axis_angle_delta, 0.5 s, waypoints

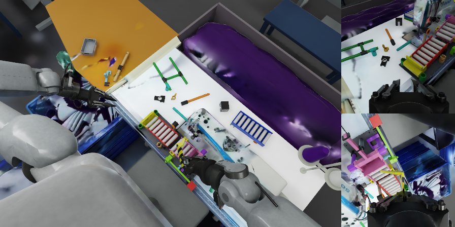R 259 33 247, -4 57 -82, -90 33 27, 3. L 223 428 148, 55 -50 -67, -67 -74 0, 26. Camera 137 -34 1086, 24 25 -94, 73 -69 0

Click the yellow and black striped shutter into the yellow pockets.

right position: 0.4 6.0 -2.8; rotation: 0.36 0.13 -0.92 32.1; gripper: 0.0
left position: 0.0 -0.1 0.0; rotation: 0.31 -0.05 -0.95 0.1; gripper: 2.7
